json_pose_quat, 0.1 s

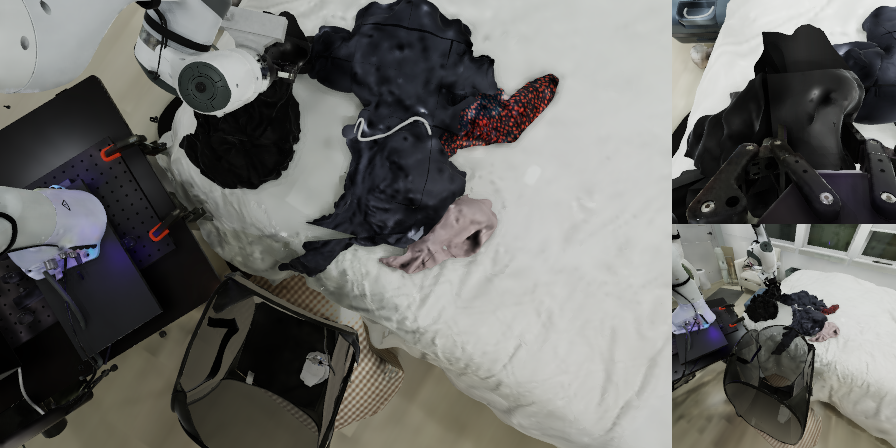R 559 39 273, 37 32 -87, 70 -72 3, 56. Camera 476 -345 1136, 2 3 -100, 84 -54 0
{"arm": {"position": [0.559, 0.039, 0.273], "rotation": [0.081, -0.894, -0.368, -0.243], "gripper": 0.056}}

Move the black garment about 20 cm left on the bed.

{"arm": {"position": [0.544, 0.051, 0.275], "rotation": [0.095, -0.895, -0.368, -0.233], "gripper": 0.019}}
